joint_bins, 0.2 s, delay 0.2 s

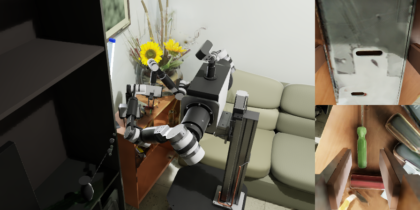R joints 145 -91 -107 -91 32 136 -70, 442 -200 58, 4 16 -99, 96 28 9, 24. L joints -140 -114 153 -65 -36 106 -1, 498 12 13, -1 1 -100, -94 -34 0, 74. Camera -254 1393 1252, 31 -77 -56, -93 -37 0

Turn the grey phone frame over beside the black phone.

128 128 128 128 128 128 128 82 128 128 128 129 128 128 128 206
